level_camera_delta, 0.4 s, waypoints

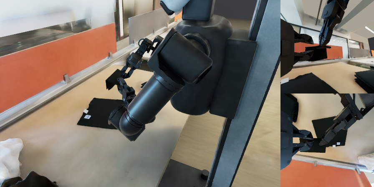R -106 506 1064, -54 83 13, -81 -56 20, 10. L -135 521 1029, -49 -18 85, -12 98 14, 27. Camera 730, 0 51 86, 100 0 0

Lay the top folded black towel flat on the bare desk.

R500500500500500500490 L499500501500500500473
